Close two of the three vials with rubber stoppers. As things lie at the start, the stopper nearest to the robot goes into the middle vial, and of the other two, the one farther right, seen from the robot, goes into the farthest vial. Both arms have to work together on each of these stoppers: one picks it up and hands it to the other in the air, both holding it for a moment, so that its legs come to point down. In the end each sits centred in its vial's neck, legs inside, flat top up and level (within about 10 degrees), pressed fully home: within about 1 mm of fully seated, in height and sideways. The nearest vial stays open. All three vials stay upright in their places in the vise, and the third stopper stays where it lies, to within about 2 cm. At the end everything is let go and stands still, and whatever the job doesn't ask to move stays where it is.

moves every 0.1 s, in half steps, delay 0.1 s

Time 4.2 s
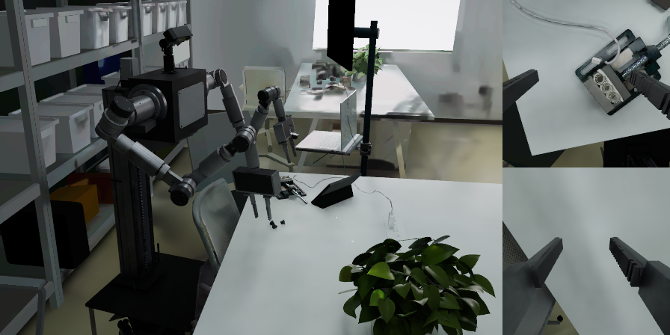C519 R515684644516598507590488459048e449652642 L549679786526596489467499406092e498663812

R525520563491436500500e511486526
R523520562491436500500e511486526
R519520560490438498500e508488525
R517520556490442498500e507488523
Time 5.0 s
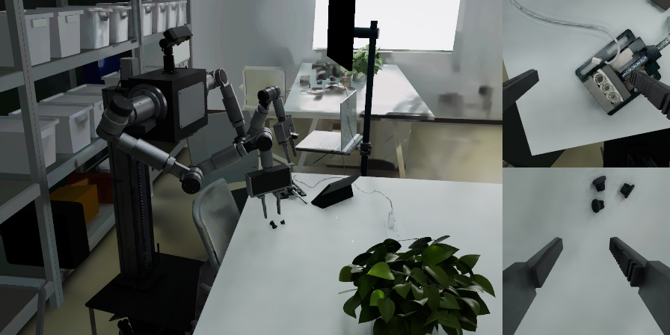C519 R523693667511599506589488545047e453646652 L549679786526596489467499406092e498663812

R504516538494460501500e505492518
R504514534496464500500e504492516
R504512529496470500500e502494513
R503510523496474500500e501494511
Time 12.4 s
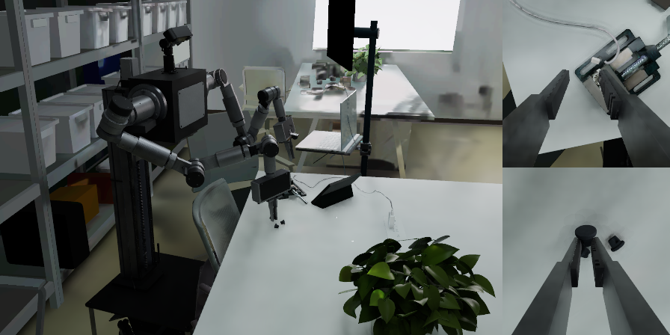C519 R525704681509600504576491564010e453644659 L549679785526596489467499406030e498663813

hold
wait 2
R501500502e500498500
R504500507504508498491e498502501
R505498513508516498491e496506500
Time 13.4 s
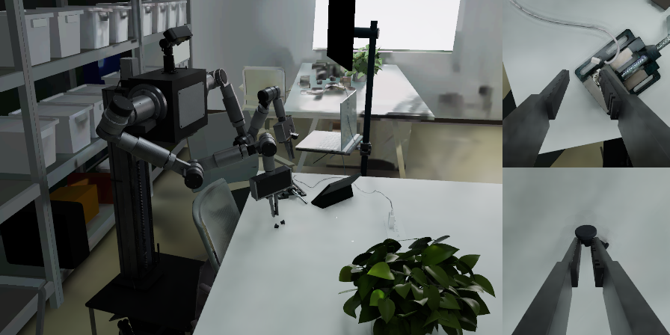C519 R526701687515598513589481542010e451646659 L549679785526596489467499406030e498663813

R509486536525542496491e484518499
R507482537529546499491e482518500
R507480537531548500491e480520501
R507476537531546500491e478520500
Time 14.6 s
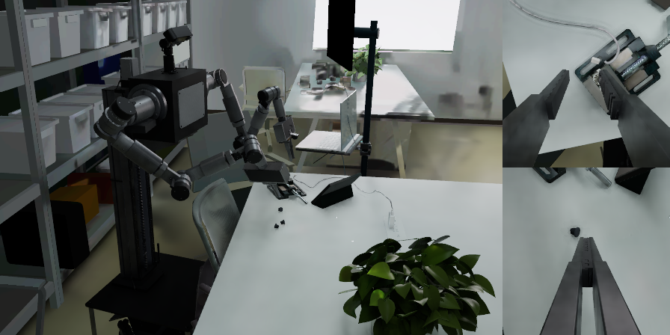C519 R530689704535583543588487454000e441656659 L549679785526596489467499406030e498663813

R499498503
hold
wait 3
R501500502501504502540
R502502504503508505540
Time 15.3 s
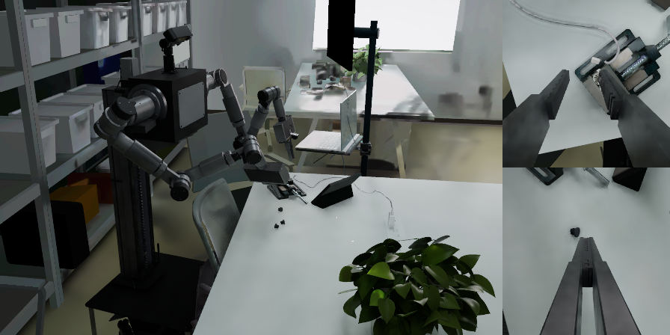C519 R529689704535583543586489451008e441656659 L549679785526596489467499406030e498663813

R500504504503508505536
R500504504503508505523
R502504504502510508510
R501502502501508506500
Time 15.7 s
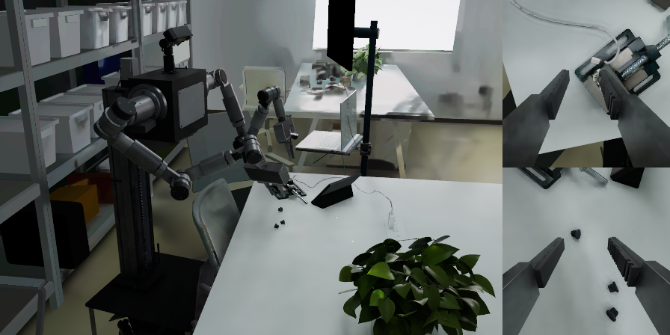C519 R529690705534584543583494445044e441655660 L549679785526596489467499406030e498663813

hold
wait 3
Re498502501
R499502503501504502500e498500501
R500502504503510505500e501498502
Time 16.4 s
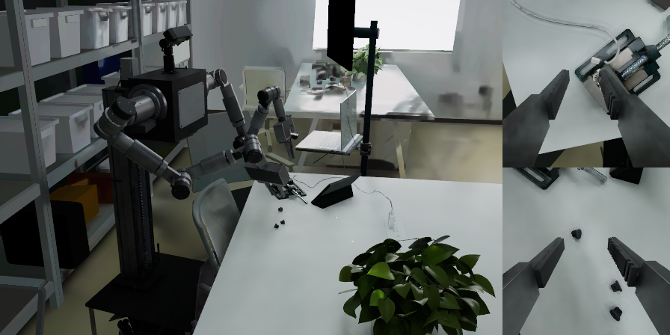C519 R529689705534584542582495443044e441655661 L549679785526596489467499406030e498663813

R500504504505514509500e504496503
R501506506505516511500e505496504
R499508507505520513500e505494506
R500508509505524515500e505492506
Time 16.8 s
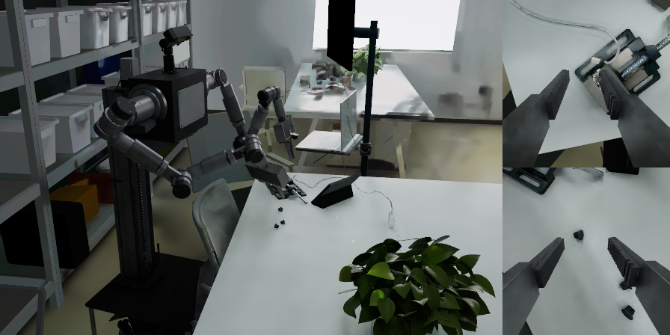C519 R529691706533585541574504433044e442654662 L549679785526596489467499406030e498663813

R500508509505528515500e506492508
R500510509506532517500e506492508
R499510512505532518500e507490510
R499510512505534518500e509488509
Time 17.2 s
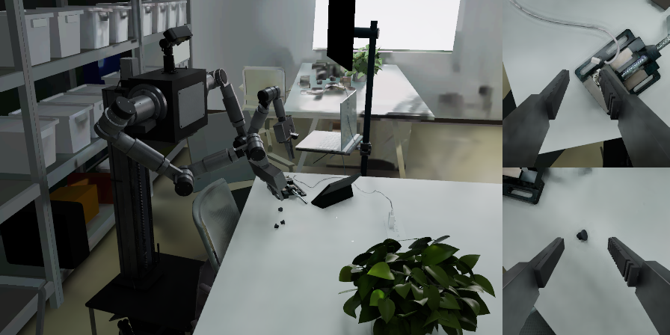C519 R529693708530588537555516418044e443652664 L549679785526596489467499406030e498663813

R499510512506538520500e507488510
R500512509506540520500e507488510
R500512509505540518500e507488510
R498512510505540518500e507490510
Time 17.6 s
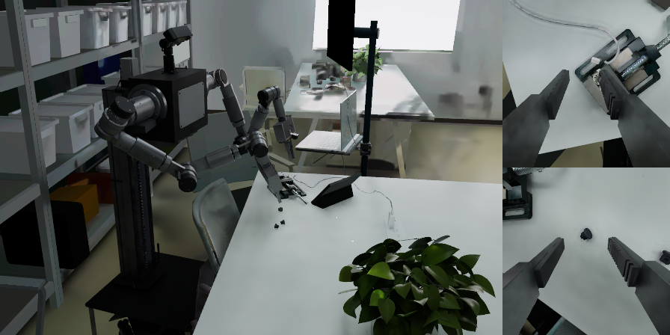C519 R529695711528591532524526407044e445649666 L549679785526596489467499406030e498663813

R498510510504540516500e507488510
R497510508504542516500e505488511
R497510508504542516500e505488511
R498510505503540514500e505488511
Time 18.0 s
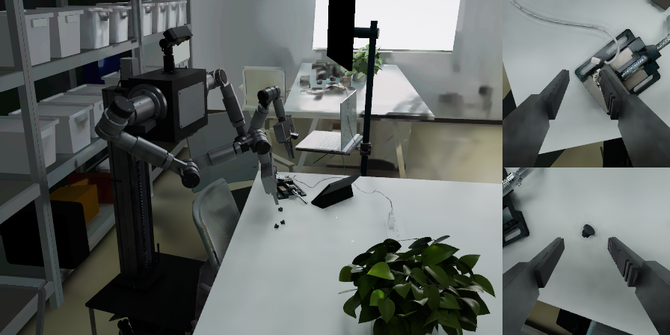C519 R528698712525593526490530405044e447647668 L549679785526596489467499406030e498663813

R498510505502540513500e505490509
R497508504501538511500e505492509
R497508504502536508500e503492510
R499508503502534508500e502492508
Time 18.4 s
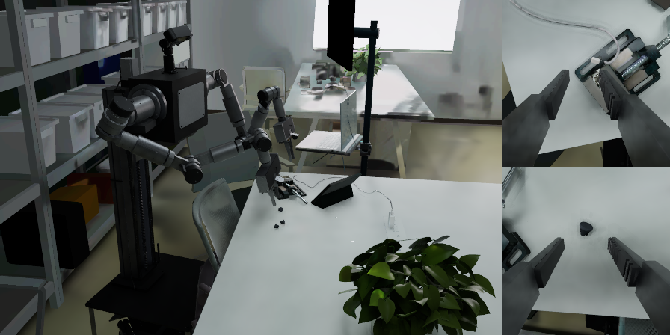C519 R528700713524595520460529413044e448644670 L549679785526596489467499406030e498663813

R499506503501530506500e504490507
R498504501500528504500e504492507
R498506501500526504500e504492507
R500504500500520504500e505490506
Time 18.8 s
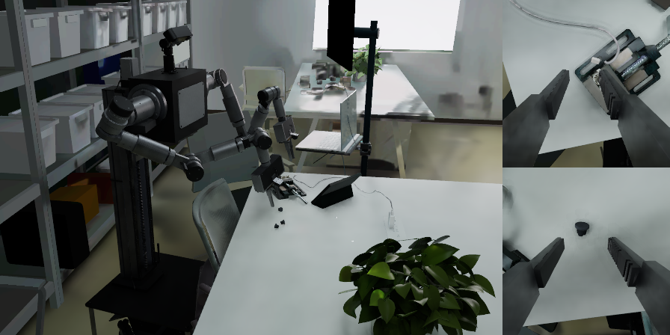C519 R527701713524596516441527424044e448643671 L549679785526596489467499406030e498663813

R500502500500516504500e505492504
R500502500501512502500e502496504
R500502500500506500500e501500502
Re502498499
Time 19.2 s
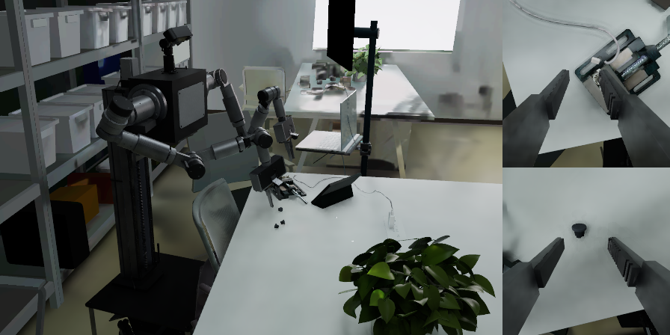C519 R528702713523596513434526430044e449642672 L549679785526596489467499406030e498663813

hold
hold
hold
hold
R501504502500500500493
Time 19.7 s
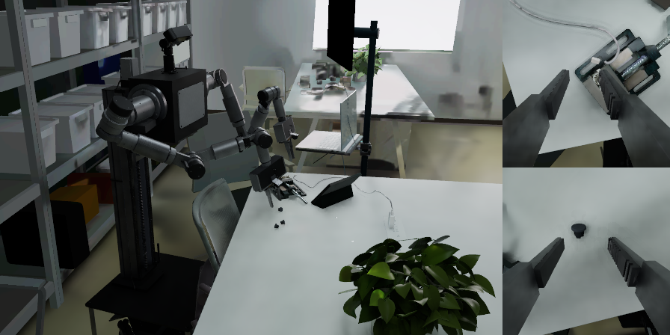C519 R528702713523596513434526430044e449642672 L549679785526596489467499406030e498663813

R502510504500500500493
R502510504
R502508504
R502508504
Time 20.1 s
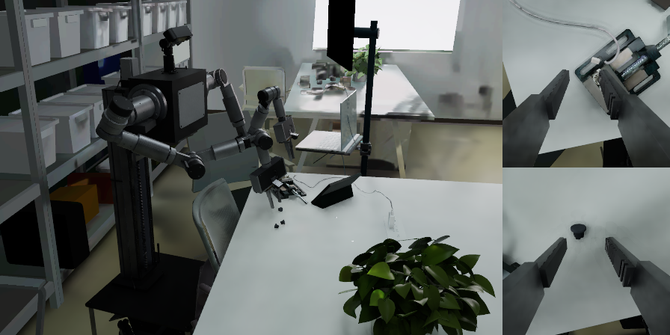C519 R528704714523596513434526430039e449642672 L549679785526596489467499406030e498663813

R502508504
R502506504
R502506504e508500489
R502506504e508498489
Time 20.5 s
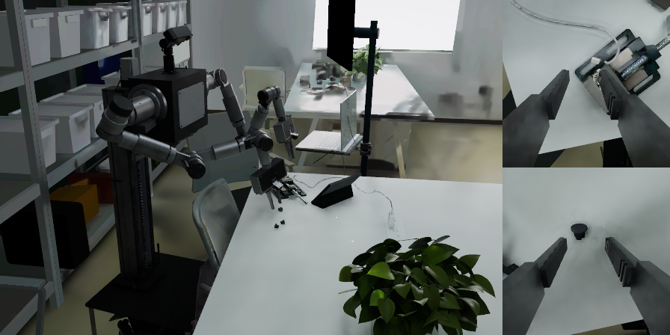C519 R528705716523596514434526430039e449642672 L549679785526596489467499406030e498663813

R503504501
R503504501
R501502502
R501504502
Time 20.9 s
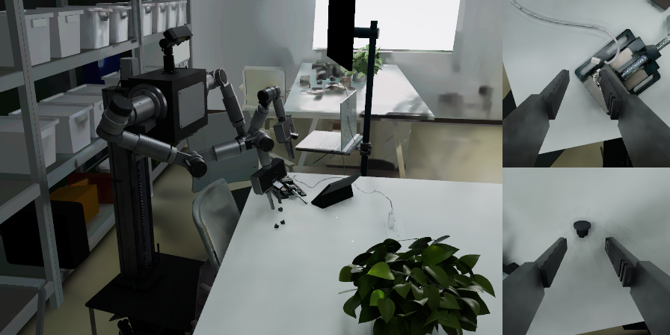C519 R528706716523596514434526430039e450641671 L549679785526596489467499406030e498663813

R504504503
R503504501
R501504502
R501504502
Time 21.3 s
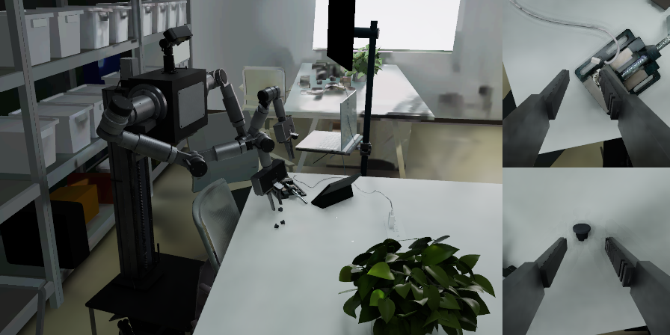C519 R529707715523596513434526430039e451641671 L549679785526596489467499406030e498663813

R502504504
R504502503
R503502501
hold
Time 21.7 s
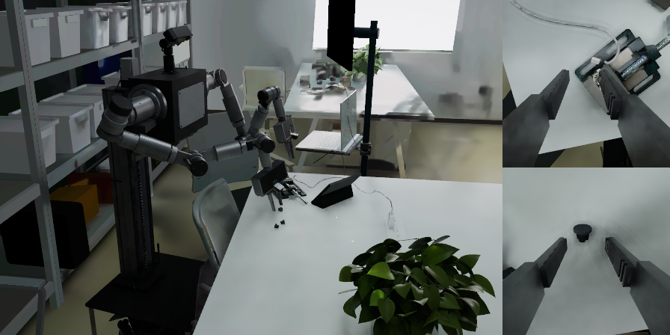C519 R530708715523596513434525429039e451640671 L549679785526596489467499406030e498663813

hold
hold
hold
R501502502500500500492
R501504502500500500492
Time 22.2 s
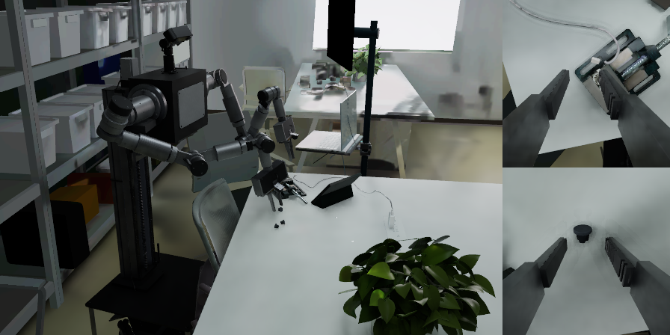C519 R530708715523596513434525429035e451640671 L549679785526596489467499406030e498663813

R501504502500500500495
R504504503
R504502503
R503502501500498500494
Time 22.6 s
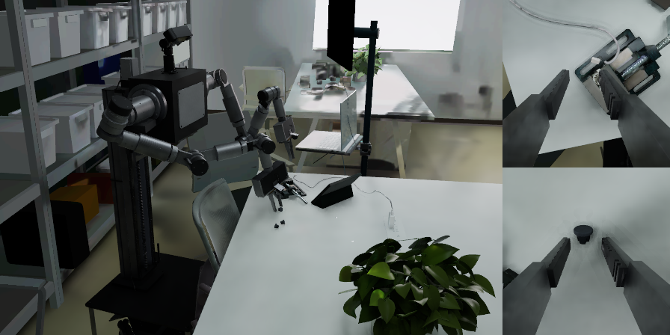C519 R530709716523596513434525429032e451640671 L549679785526596489467499406030e498663813

R501504502500498500494
R502504504
R504504503
R503504501
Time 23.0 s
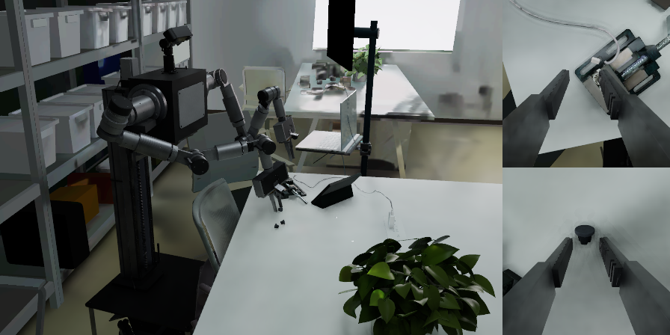C519 R530709716523596513434525429027e452639671 L549679785526596489467499406030e498663813

hold
hold
hold
hold
R500500500500500500474
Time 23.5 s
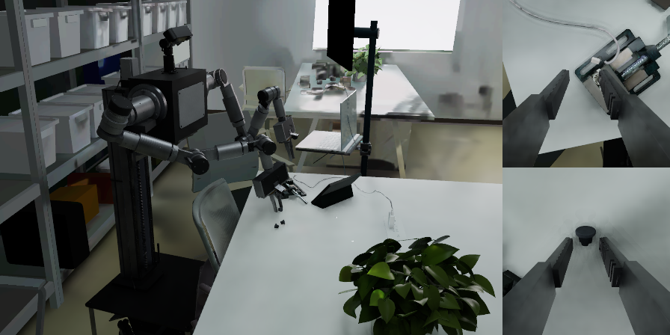C519 R531710716523596513434525429027e452639671 L549679785526596489467499406030e498663813

R500500500500500500474
R500500500500500500484
R501500502500500500491
R500500500500500500492
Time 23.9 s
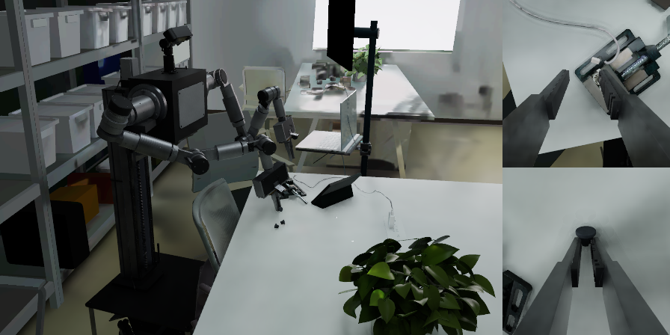C519 R531710716523596513434525429010e452639671 L549679785526596489467499406030e498663813

R500500500500500500492
R500488500
R500476500
R501472502
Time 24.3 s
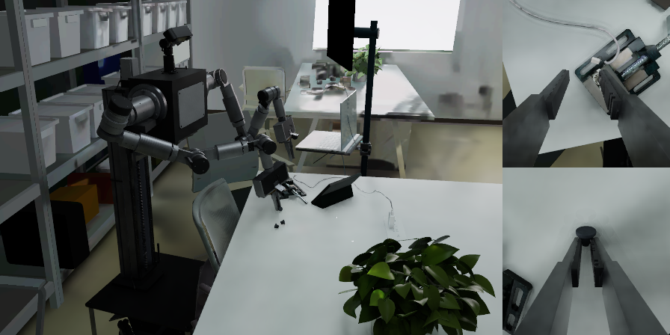C519 R531708716523596513434525429009e452638671 L549679785526596489467499406030e498663813

R500472500
R500470500
R502484499
R502496499
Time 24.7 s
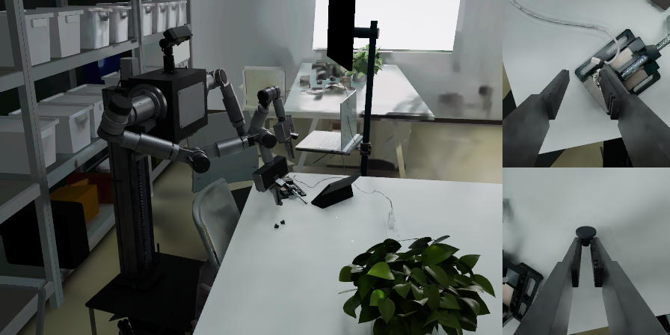C519 R531702716523596513435525429009e453638671 L549679785526596489467499406030e498663813

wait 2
R501498502e500500500
R501498502500496500492e500502500
R501496502501488497492e498506496
R499494503503484496492e495510496
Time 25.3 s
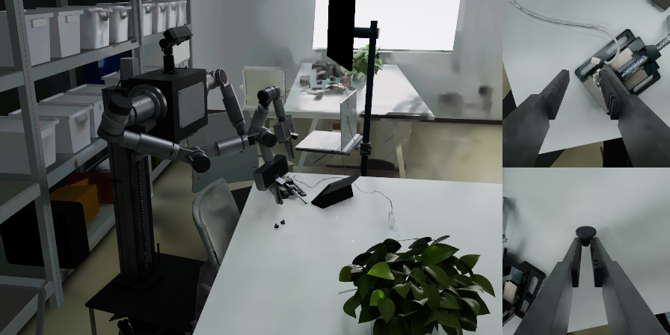C519 R531701717524596515438527426009e453638671 L549679785526596489467499406030e498663813

R500492504503478496492e495510494
R502492504502474495492e496510493
R502490504503472492492e494514492
R501488502502468490492e491516491
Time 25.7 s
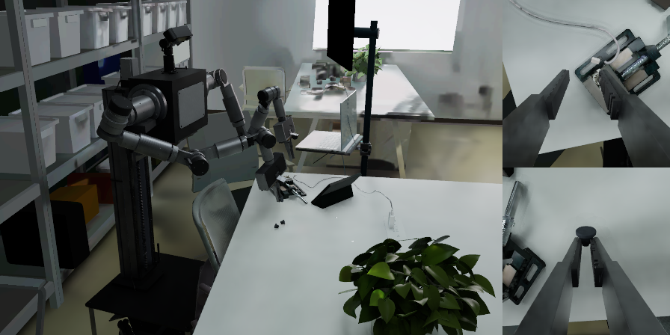C519 R531699718525595520454530417009e451640670 L549679785526596489467499406030e498663813

R502486499502464490492e492516488
R502484499503462487492e492518488
R501484497502462486492e487522488
R500484496501460484492e487522488
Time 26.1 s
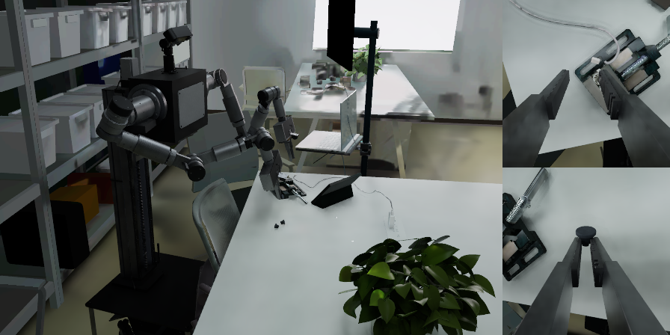C519 R532696718527591530487534407009e449644667 L549679785526596489467499406030e498663813

R501482493499460480492e486522487
R500482491499460480492e485522488
R499482489498460479492e485522488
R500482487499460476492e484522486
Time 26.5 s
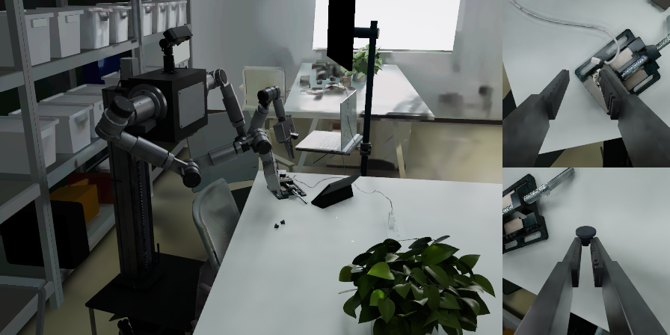C519 R532692717530588537517533407009e447648665 L549679785526596489467499406030e498663813

R497482486497460477492e483522488
R496482484494462476492e486518489
R498482483494464476492e483518488
R497484481494468476492e483518488
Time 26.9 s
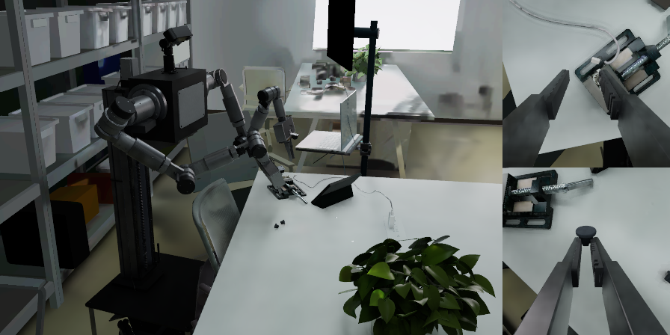C519 R531688713534583544549524416009e443653663 L549679785526596489467499406030e498663813

R496484484494470476492e484518490
R495486485494472479492e485516492
R495488485494474480492e487512491
R495490487493478481492e489512492
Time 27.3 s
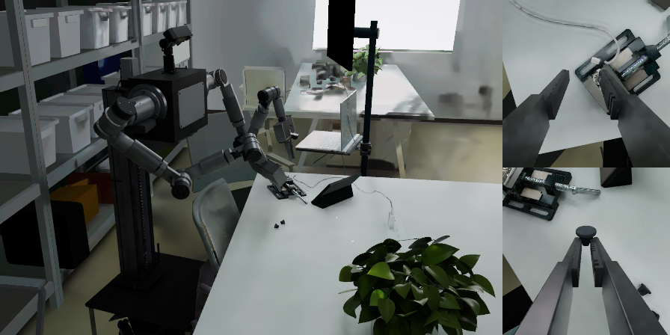C519 R530685710538579548569511428009e440656661 L549679785526596489467499406030e498663813

R496492488495482485492e490510494
R497492490496486488492e493508495
R496494493497490490492e494506496
R498496496497494495492e496504497
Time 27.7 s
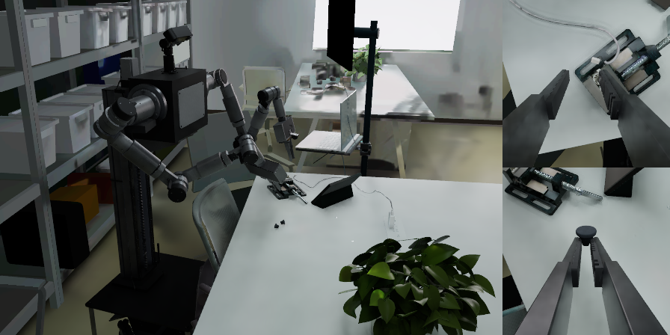C519 R529683708540577550577501436009e438657660 L549679785526596489467499406030e498663813

Re500500500
hold
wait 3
L501502497500502500500e500500500
L501504488501510502500e503498496
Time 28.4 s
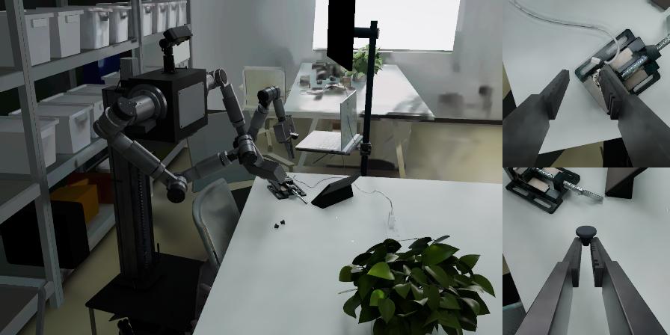C519 R529683708540577550577501436009e438658660 L549679785526596489466498406030e499662813

L503506479502518504500e507496492
L505508466500528504500e509494491
L504508455500536504500e512492487
L504510446498542505500e512490485
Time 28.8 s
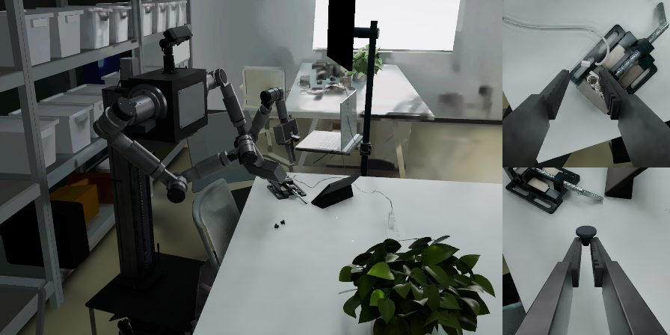C519 R529683708540577550577501436009e438658660 L549681779521597486448498414030e500661812

L502512438496548506500e516490483
L499512431495554507500e517488480
L496510426494558505500e519486479
L494508422489560505500e519484479
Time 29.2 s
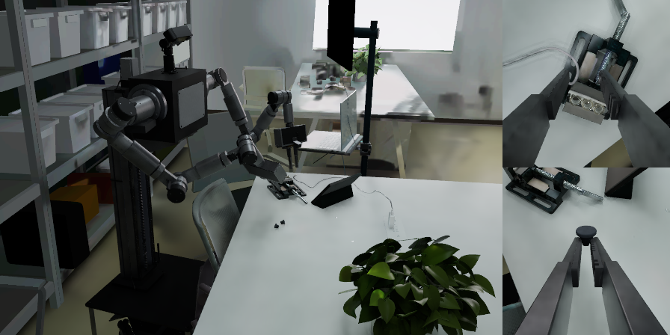C519 R529683708540577550577501436009e438658660 L549684765508597477419493442030e504659808

L489508420488560506500e520482477
L485504418485560505500e519482475
L482500415479560504500e520480477
L478496417477560503500e520480477
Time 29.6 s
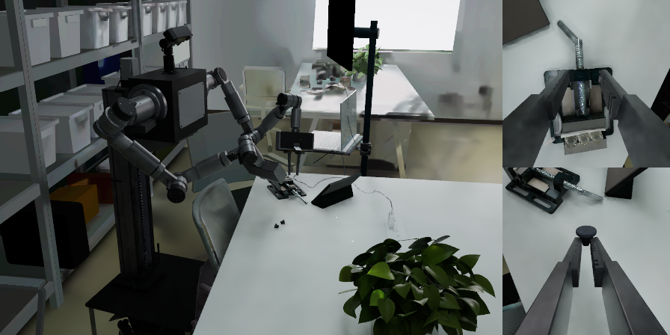C519 R529683708540577550577501436009e438658660 L546685747491593466402486486030e508655803

L477490420477558503500e520478477
L476486422474552502500e520476477
L476484427471548501500e516478478
L474482432471544501500e516478478
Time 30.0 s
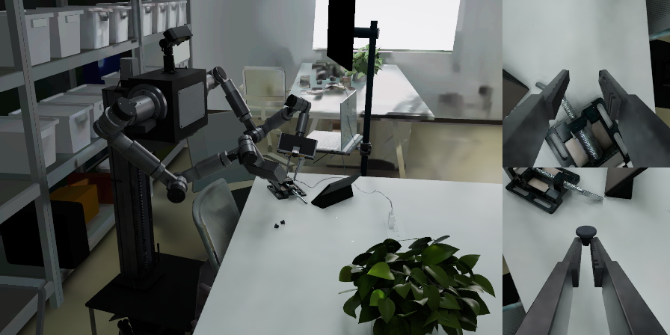C519 R529683708540577550577501436009e438658660 L541683731474586456405486529030e511650798

L477478438473540500500e514478479
L479478446475534499500e513480482
L482478451476528501500e511484486
L484482459479522499500e509486487
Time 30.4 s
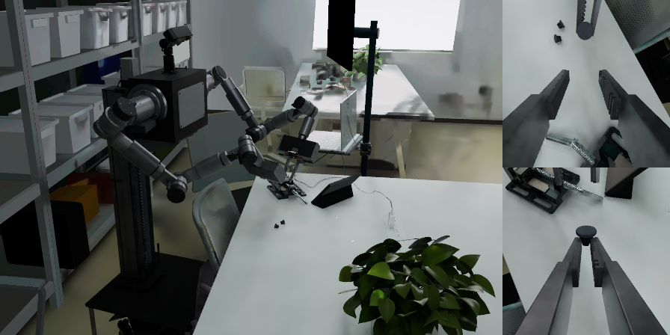C519 R529683708540577550577501436009e438658660 L536679719461576449417494555030e514647795

L488484468484518499500e506488490
L491488478487514500500e505490493
L495492487491506500500e503496496
L497496495e499500498
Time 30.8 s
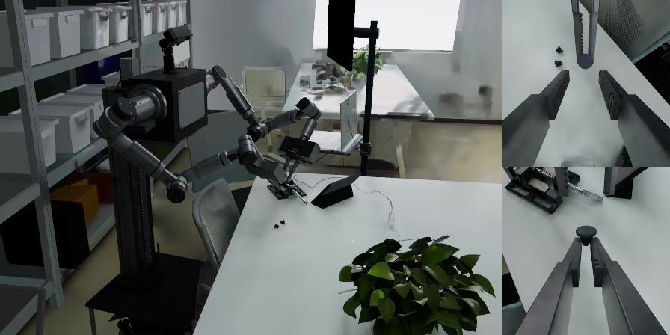C519 R529683708540577550577501436009e438658660 L534676714456572446422500563030e515645793

L500498500
hold
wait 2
L497504495
L494508492
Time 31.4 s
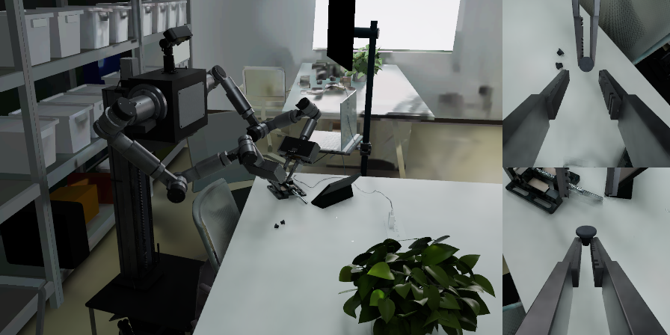C519 R529683708540577550577501436009e438658660 L534676713456571445423501563030e515645793

L492508493
L493508495
L496504497
L496504497
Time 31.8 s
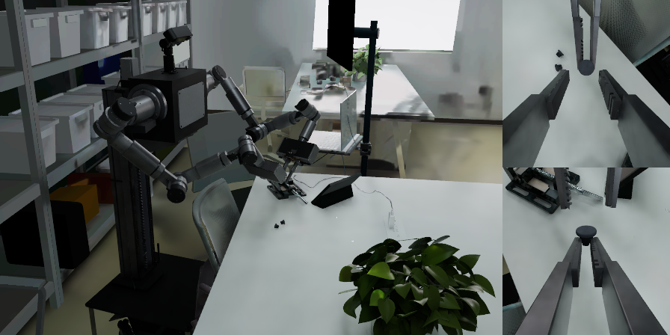C519 R529683708540577550577501436009e438658660 L533677712456571445422501563030e514646792

L495506496
L495506496
L496506497
L496506497
